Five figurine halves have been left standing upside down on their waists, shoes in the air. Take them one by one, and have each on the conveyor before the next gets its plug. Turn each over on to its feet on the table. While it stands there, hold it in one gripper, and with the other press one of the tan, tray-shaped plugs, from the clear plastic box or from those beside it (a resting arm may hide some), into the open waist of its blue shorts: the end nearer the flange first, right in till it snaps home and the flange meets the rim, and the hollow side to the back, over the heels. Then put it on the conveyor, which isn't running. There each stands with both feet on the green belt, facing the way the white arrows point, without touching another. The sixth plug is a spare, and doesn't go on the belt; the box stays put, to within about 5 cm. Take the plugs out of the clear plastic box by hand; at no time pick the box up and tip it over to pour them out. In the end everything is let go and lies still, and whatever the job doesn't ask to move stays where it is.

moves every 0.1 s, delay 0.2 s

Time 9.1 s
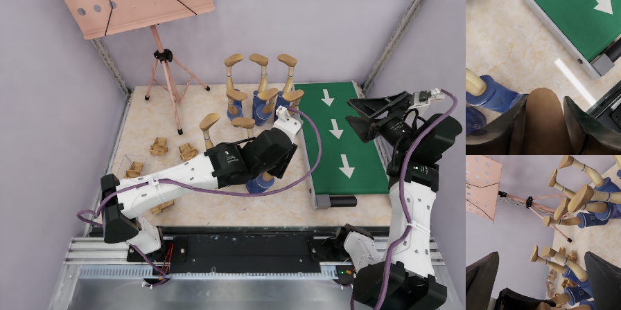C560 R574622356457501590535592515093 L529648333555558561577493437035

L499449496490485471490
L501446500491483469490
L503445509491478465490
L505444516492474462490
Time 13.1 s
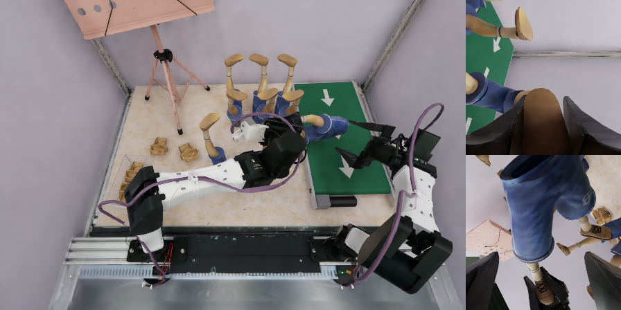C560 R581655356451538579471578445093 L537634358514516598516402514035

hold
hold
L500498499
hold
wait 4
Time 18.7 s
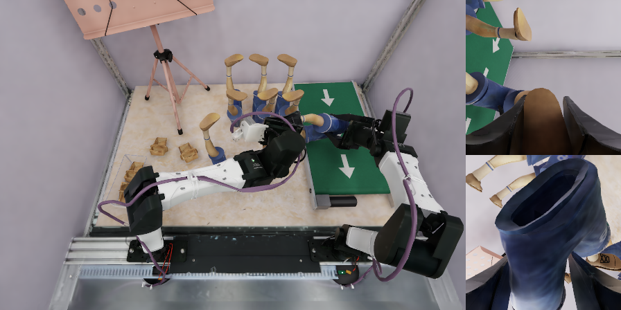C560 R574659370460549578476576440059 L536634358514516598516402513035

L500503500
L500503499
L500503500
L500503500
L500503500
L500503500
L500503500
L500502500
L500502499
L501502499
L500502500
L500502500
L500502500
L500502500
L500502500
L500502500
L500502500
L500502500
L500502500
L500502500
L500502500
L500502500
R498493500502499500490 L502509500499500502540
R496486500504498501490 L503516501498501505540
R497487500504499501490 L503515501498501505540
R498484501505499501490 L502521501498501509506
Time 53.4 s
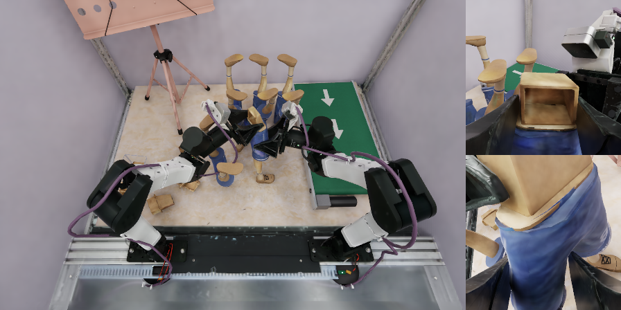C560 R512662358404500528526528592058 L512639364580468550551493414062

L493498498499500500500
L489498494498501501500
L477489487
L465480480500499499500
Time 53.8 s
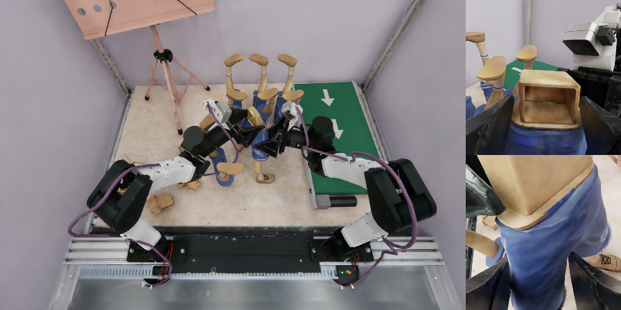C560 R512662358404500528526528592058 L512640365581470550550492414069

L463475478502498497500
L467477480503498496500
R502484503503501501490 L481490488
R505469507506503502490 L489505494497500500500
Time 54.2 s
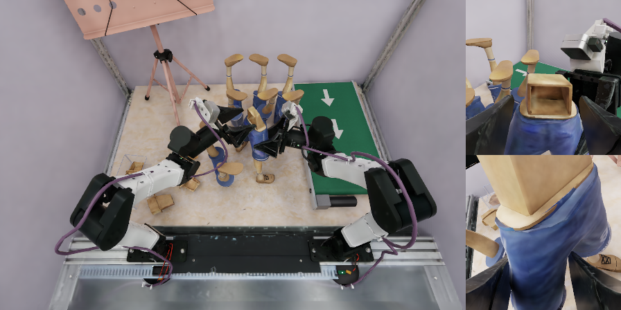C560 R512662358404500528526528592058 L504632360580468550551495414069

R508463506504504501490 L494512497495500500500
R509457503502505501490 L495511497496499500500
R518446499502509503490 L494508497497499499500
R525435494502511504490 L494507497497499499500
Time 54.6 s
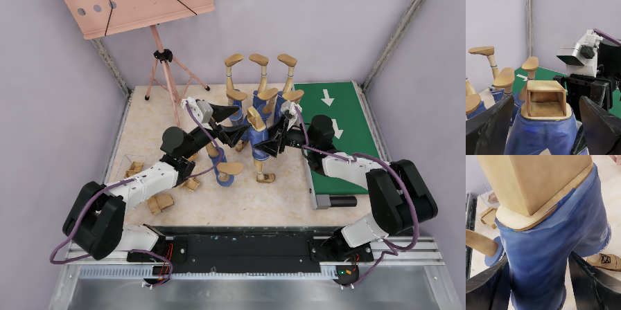C560 R512661358404502528528527592058 L501630359581467549551496414069

R536429488504516505490 L494504498
R543427483505519506490 L495498499
R550431482506524506490 L497495499
R556440482505528507490 L498496500
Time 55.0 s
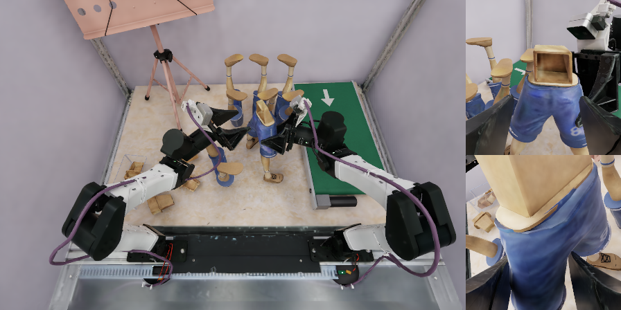C560 R520653358409506541541528587058 L501633358581469550551493414069

R560449489504534507490 L499497501
R563454495504538508490 L499498501
R565452508506541509490 L499498501
R568448516508542510490
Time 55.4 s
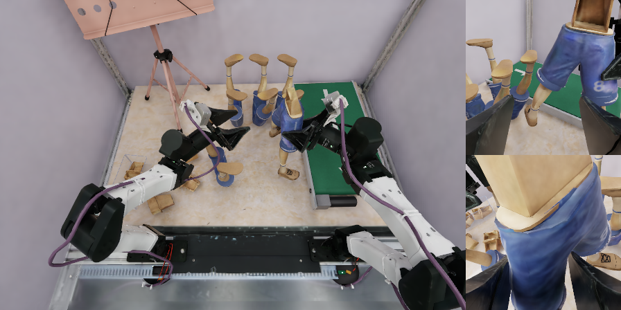C560 R537638354425502566565522573058 L500632358581468550551493414069

R568443528511542511490
R567433535514542511490
R562424543517539511490
R559420549520537511490
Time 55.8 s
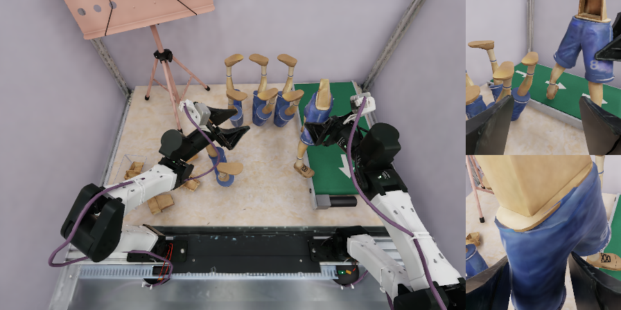C560 R556637360458505591589522540058 L500632358580467551551493414069

R556423554520535511490
R554423557522533510490
R550421560523532510490
R548419561525532510490
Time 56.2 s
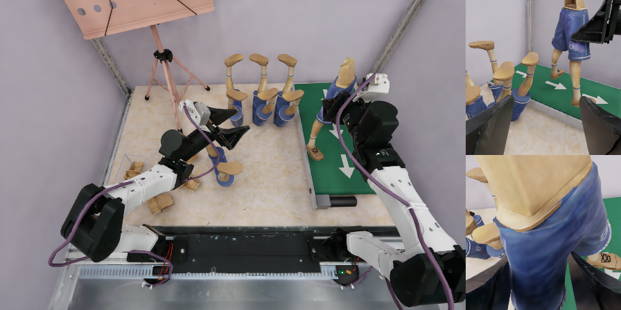C560 R573635378494509599598520504058 L500632358580467551551493414069

R544420560526533510490
R541423558527533509490
R535429554526532509490
R530435550526531509490
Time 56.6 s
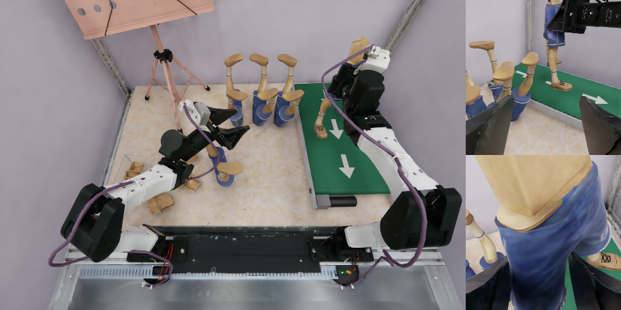C560 R586634400525511596595517474058 L500632358580467551551493414069

R520441546526528509490
R513446543525525509490
R509451540525522508490
R508456537524519508490
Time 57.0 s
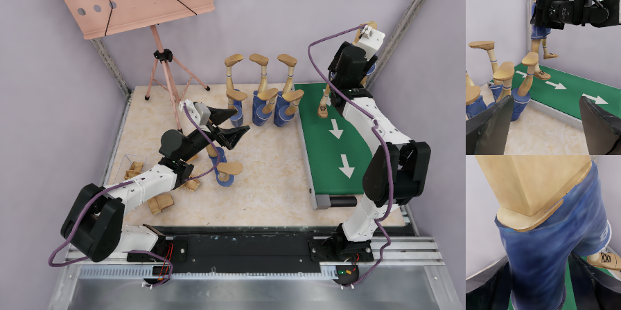C560 R595634420553508585583514447058 L500632358580467551551493414069

R506460533523516508490
R504462532523513508490 L501501500
R501465527523509508490
R498468523522505507490
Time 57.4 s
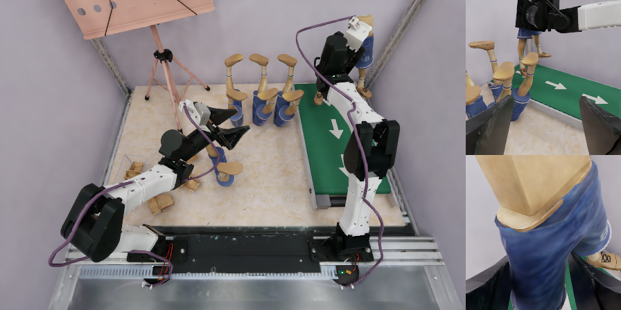C560 R597637433567505574573515434058 L500632358580467551551493414069

R496471516521502507490
R494470513521500507490 L501501499
R493468507520499507490 L502501499
R492465504519498507490 L502501499
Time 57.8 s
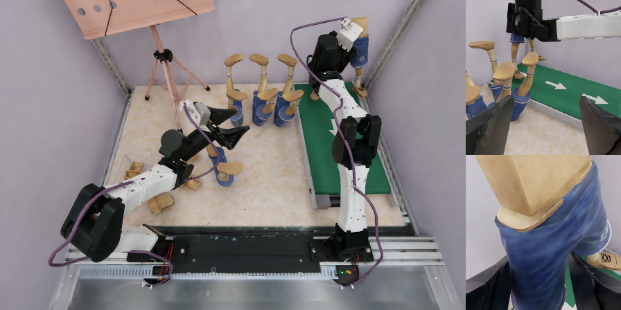C560 R598645443573503568567516427058 L500632358580467551551493414069

R493456501521498507490 L502501499
R493454501521497507490
R493454501521497507490
R494454501521497507490
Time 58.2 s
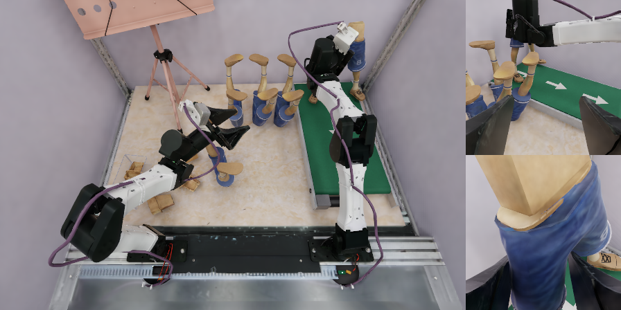C560 R598649444574504567566514426058 L500632358580467551552493415069

R493454501521497507490
R494454501521497507490
R494456501520497506490
R495458500518498506490
R496462499515498505490
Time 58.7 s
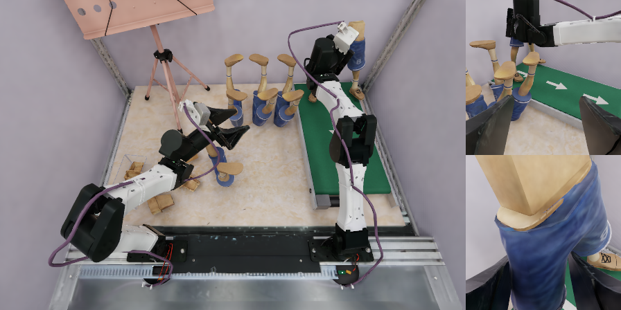C560 R598648444574503567566517427058 L500632358579467551552493415069

R498467498511499503490
R499475497507499502490
R500483497504499501490
R500490497
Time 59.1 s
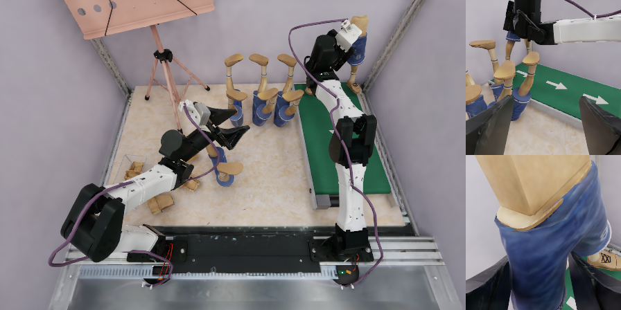C560 R597641445573498568565529430058 L500632358580467551552493415069

R500496499
R500503500
R500508502497500499490
R500509502497500499490
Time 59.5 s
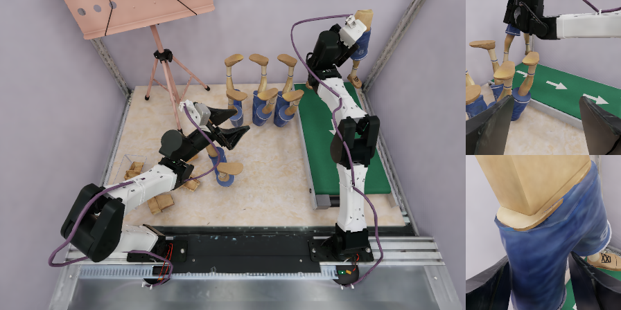C560 R597636444573495568565533432058 L500632358580467551552493415069

R500509502497500499490
R500508502497500499490
R500508502
R501508501
R501508501
R500508501
R501508501
R500507501
R499510502498499500490
R497512503
R495521504498497500490
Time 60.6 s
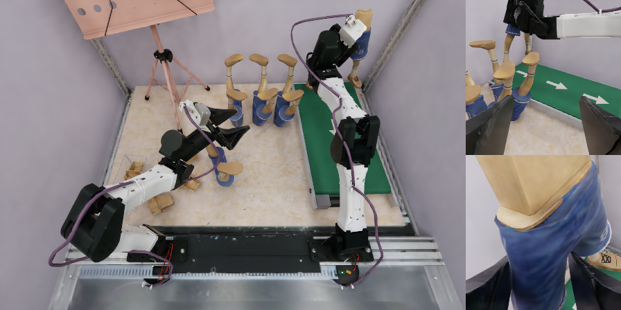C560 R596636444573495568566532432058 L500632358580467551552493415069

R493530505497497500490
R492537505496497501490
R492535504498497501490
R494529503500498501490
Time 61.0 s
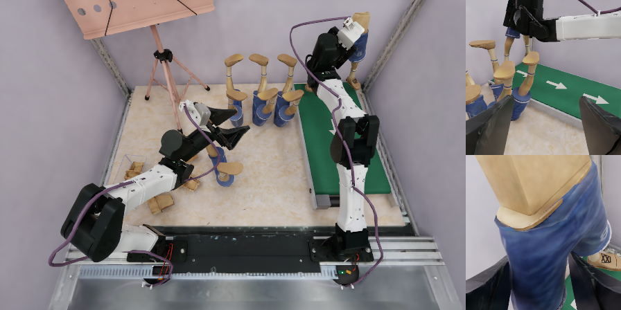C560 R596640445572497570567529432058 L500632358580468551552493415069

R495528502
R496522502501499501490
R497516501
R497512501
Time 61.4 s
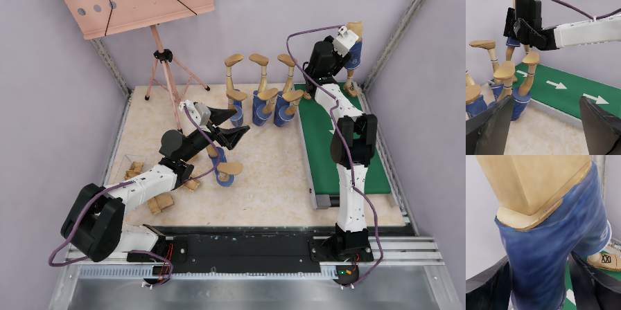C560 R595648445570500571569526432058 L500632358580468551552493415069

R498510501502501502490
R498509501
R498508501
R498508501
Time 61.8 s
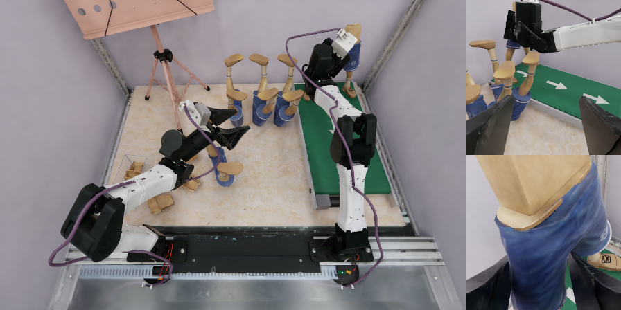C560 R595650445570500572569526433058 L500632358580468551552493415069

R498508501
R498508501
R499508501
R500508500
R501506500
R501506500
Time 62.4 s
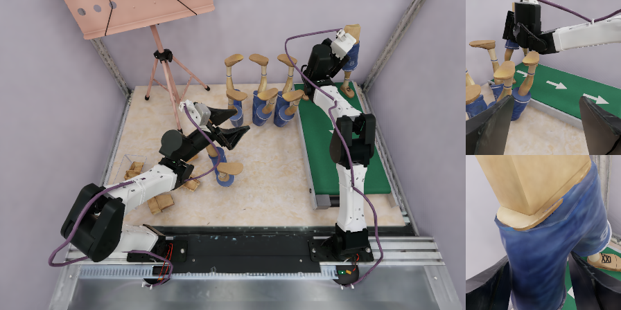C560 R594650446569500572569527433058 L500632358580468551552493415069

R500506500
R500505500
R500505500
R500505500
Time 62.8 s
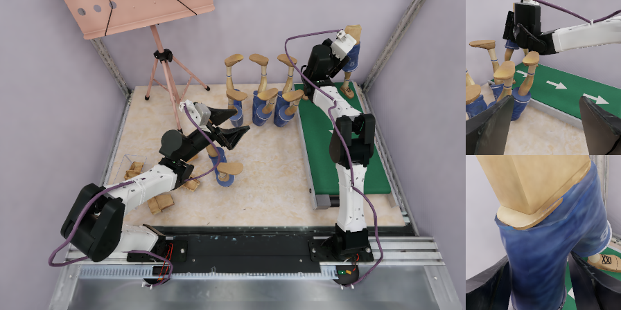C560 R594650445571499571568529433058 L500632358580468551552493415069

R500505500
R500505501
R499505501
R499505501
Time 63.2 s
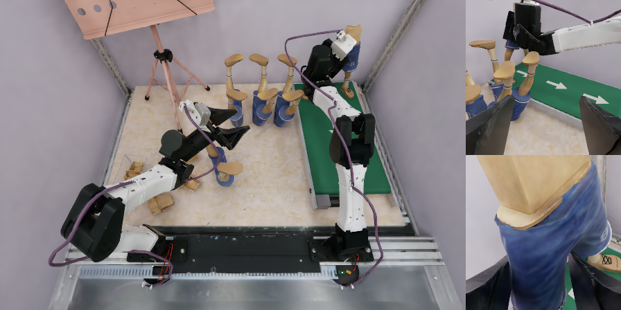C560 R594650445571499571568529433058 L500632358580468551552493415069

R500505501
R499505501
R500505501
R499505501
R499505501
R500505500
R500502500499500500523 L502509504499502508505
R500500500500500500523 L505518507498503515505
R500500500500500500522 L504515516499503522500
L503504523501503525500
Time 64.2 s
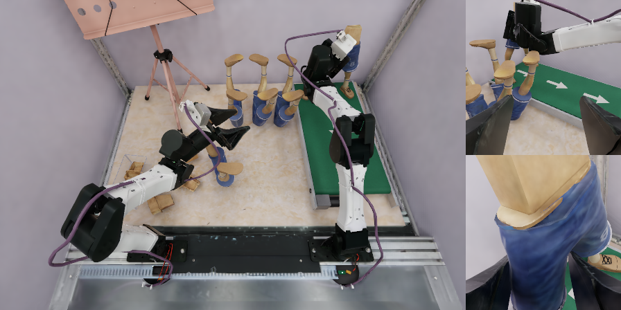C560 R594650445570499571568529433068 L500633358580470551552493415071

R494498500500494501500 L494497529501501525500
R487497500500487501500 L487500529498499526500
R476498491497476502500 L481511523492496525500
R468488480496469503500 L477517518487495524500
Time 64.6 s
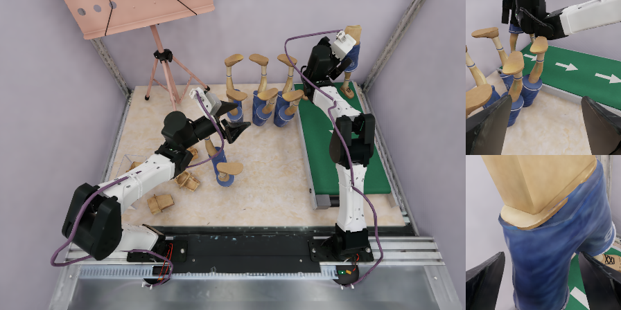C560 R593652446568500573570529435080 L501633365585485550552505415073

R466478466495464508500 L472519510482493522500
R466472460494463513500 L468518506479491520500
R471485459491467517500 L462515500478489519500
R479505461487472520500 L458514495477487519500
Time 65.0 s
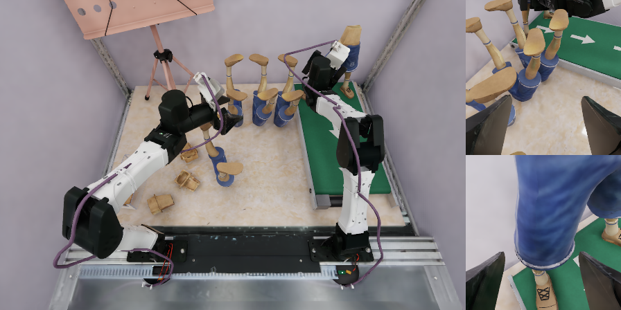C560 R583660440544512589585525455080 L495635371583508555555508417073

R488517470487480517500 L451514485477486519500
R492520476488487513500 L446513475478485520500
R496509484493493508500 L447511469480487518500
R499495489498497504500 L449505466484488516500
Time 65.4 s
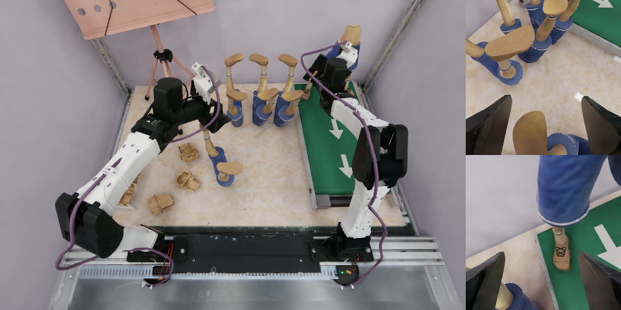C560 R577660431516526595589537475080 L485639371572534560564502423073

R503485493 L461497473490491510500
R506481494503501501500 L472493481495494506500
R508481494503502500500 L483490488498496503500
R508481494503502500500 L490487494
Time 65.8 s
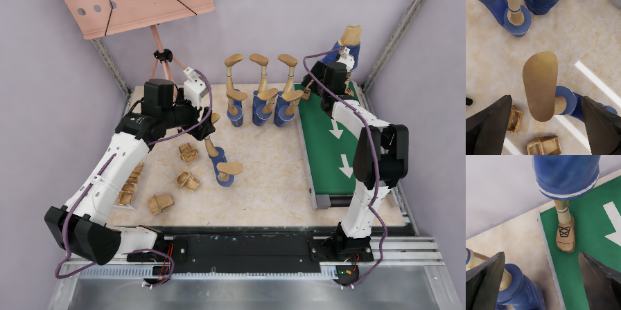C560 R574666428509533594589540477080 L473643364559553560572500430073

R508482495503502500500 L493484496
R507487498502502500500 L495482497503499499500
R505497499 L495482498504500499500
R502505501 L496482498504500499500
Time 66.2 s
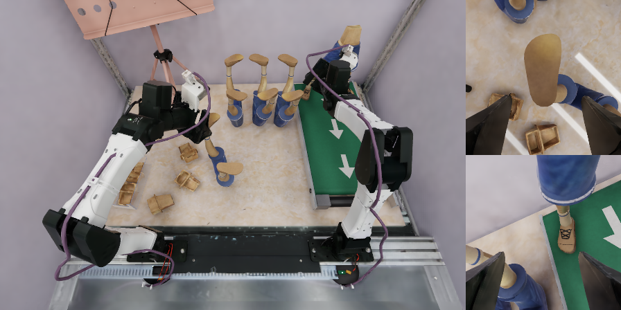C560 R575661427509531595588541478080 L471645363556558560573499432073

R500506501 L496483499504500499500
R500505501 L498488498503500499500
R500505502 L499494498
R500504502
